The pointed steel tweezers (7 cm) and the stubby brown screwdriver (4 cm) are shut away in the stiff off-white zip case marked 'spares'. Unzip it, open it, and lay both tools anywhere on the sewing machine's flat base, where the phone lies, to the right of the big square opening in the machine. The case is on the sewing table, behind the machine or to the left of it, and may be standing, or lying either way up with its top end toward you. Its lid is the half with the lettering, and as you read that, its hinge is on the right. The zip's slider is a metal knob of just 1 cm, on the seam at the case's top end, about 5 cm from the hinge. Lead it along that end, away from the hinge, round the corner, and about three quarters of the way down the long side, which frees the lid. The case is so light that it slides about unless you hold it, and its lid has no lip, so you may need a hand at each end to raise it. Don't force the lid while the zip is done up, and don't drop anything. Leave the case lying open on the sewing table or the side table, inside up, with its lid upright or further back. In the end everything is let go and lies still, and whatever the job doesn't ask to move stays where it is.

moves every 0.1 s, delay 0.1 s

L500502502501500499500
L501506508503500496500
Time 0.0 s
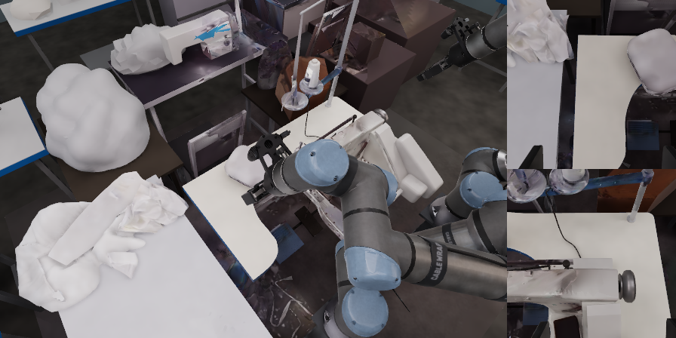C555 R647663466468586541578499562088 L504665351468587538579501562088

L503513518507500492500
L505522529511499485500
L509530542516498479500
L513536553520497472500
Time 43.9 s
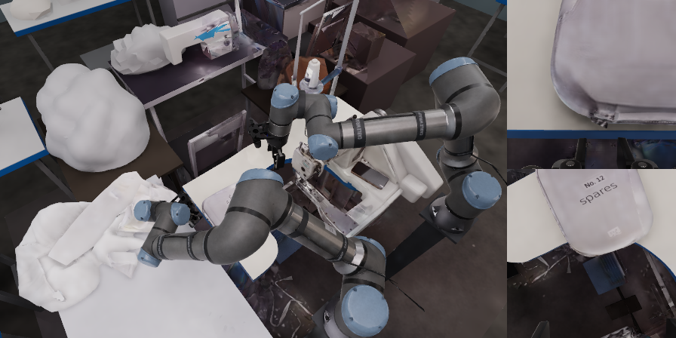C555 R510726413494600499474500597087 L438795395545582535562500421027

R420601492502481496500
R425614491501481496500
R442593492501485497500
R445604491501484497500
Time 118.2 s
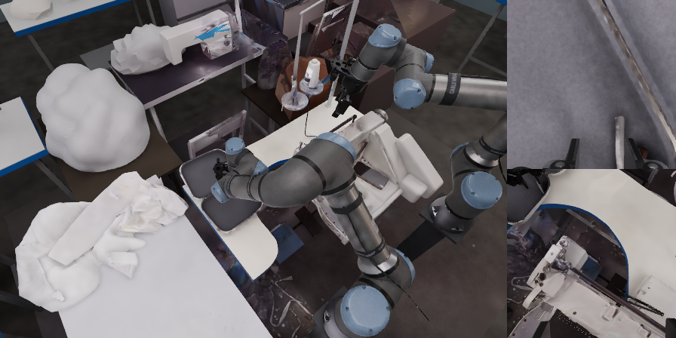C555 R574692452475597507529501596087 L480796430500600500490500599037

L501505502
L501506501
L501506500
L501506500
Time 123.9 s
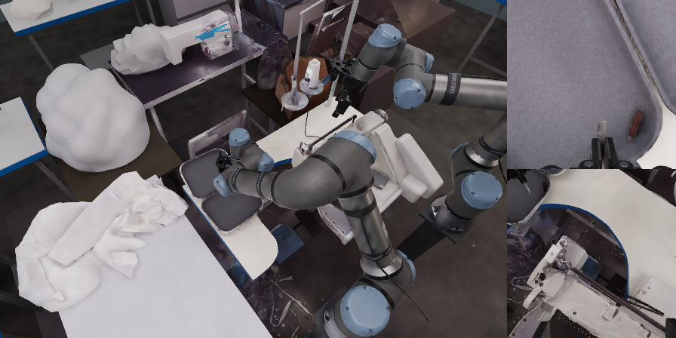C555 R574692452475597507529501596087 L490776425500600500485500599007

L591449464500492500494
L602449452500491500494
L611452440500490500494
L589464449500492500494
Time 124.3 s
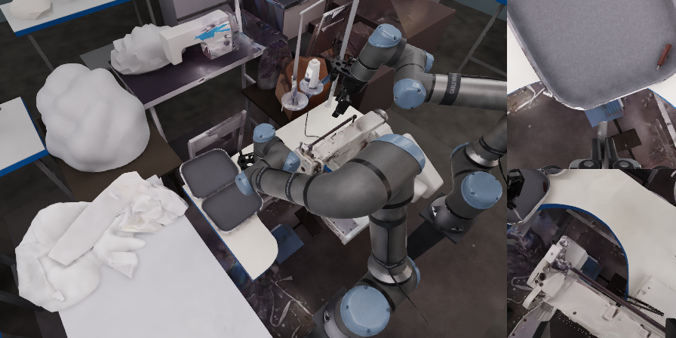C555 R574692452475597507529501596087 L514762416500600500478500597007

L599466436500491500494
L603472426500490499494
L582480439499492499494
L586485430499491499494
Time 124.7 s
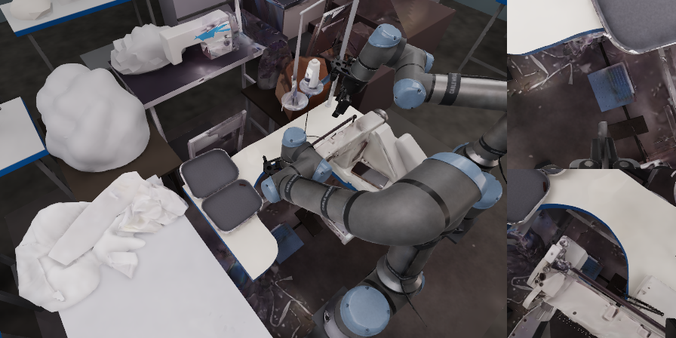C555 R574692452475597507529501596087 L538754401500600501470499595007

L583492427499491500494
L581497425500491500494
L572501430500492500494
L555503444500494500494
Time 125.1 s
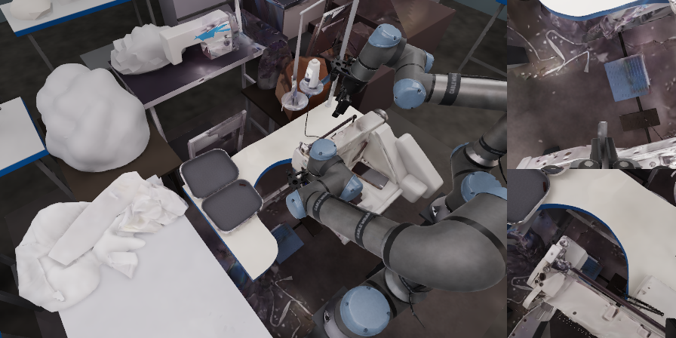C555 R574692452475597507529501596087 L557751384500600500463500593007

L536504461500496500494
L521504476
L511503487
L506502493
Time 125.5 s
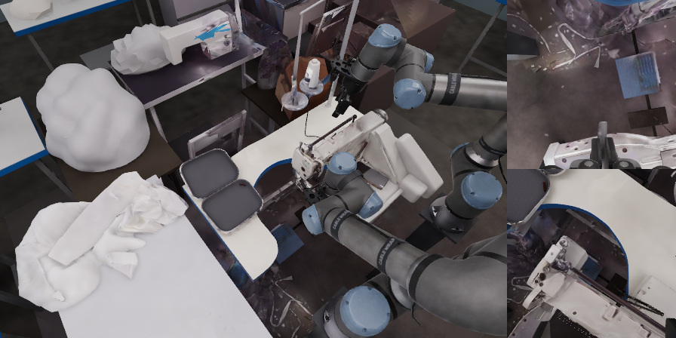C555 R574692452475597507529501596087 L565752376500600501460499592007

L503501496
L502501498
L501501498
hold
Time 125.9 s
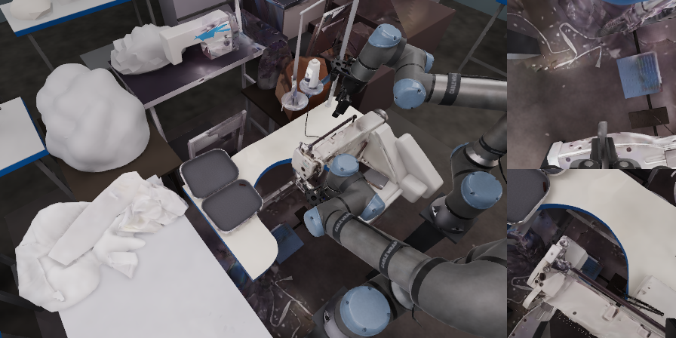C555 R574692452475597507529501596087 L566752375500600501460499592007

hold
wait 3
L501500504
L506499514500499500494
L515499528500497500494
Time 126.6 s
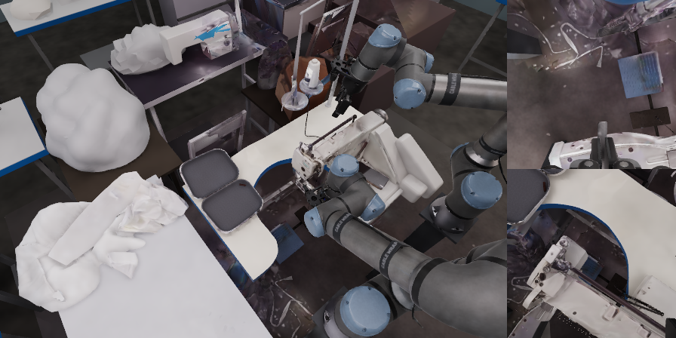C555 R574692452475597507529501596087 L566752375500600500460500592007

L526500546500495500494
L541503562500493500494
L558508577500492500494
L578515586500491500494
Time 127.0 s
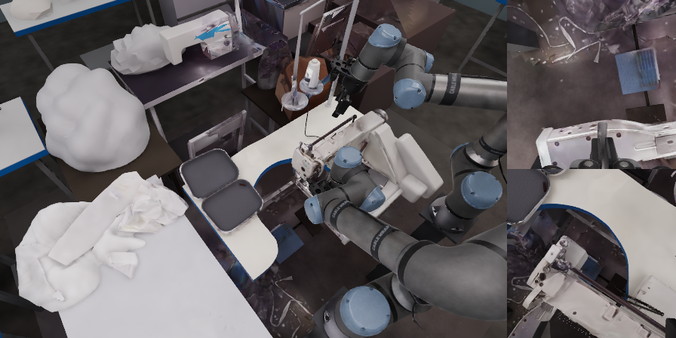C555 R574692452475597507529501596087 L573752386500600500456500590007

L598523591500490500494
L582521570500492500494
L596529567500491500494
L610536562500491500494
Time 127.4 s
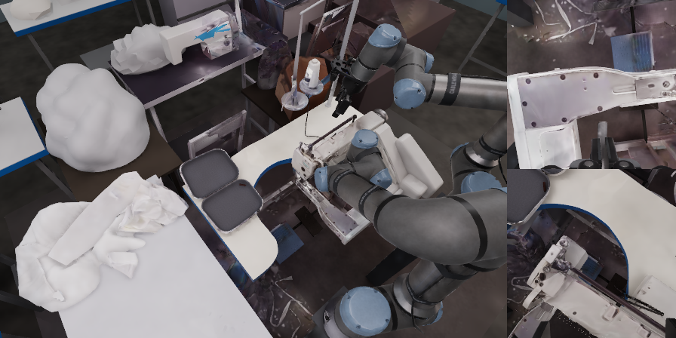C555 R574692452475597507529501596087 L593757406500600500449500586007

L590531547500493500494
L605538543500493500494
L613544536500492500494
L592536526500494500494
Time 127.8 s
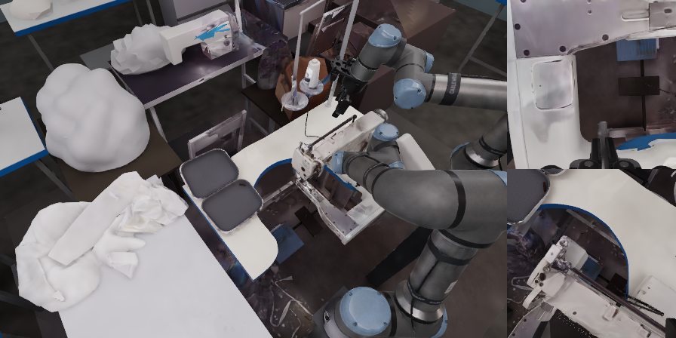C555 R574692452475597507529501596087 L617765418500600500444500583007

L598540520500494500494
L595541513500494500494
L590539508500494500494
L573533504500495500494
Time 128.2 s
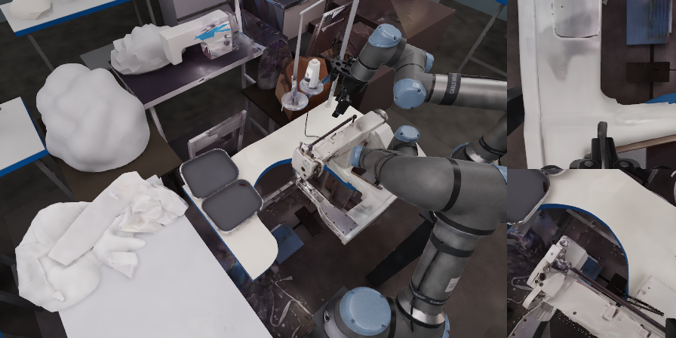C555 R574692452475597507529501596087 L640775423500600500440500580007

L551523502500497500494
L531514501
L516508500
L508504500
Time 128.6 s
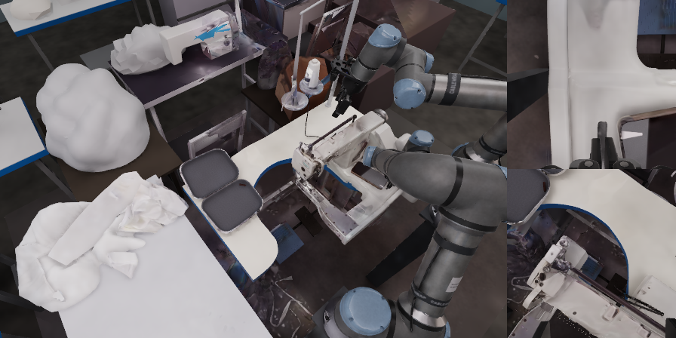C555 R574692452475597507529501596087 L652780424500600499438500578007

L504502500
L502501501
hold
hold
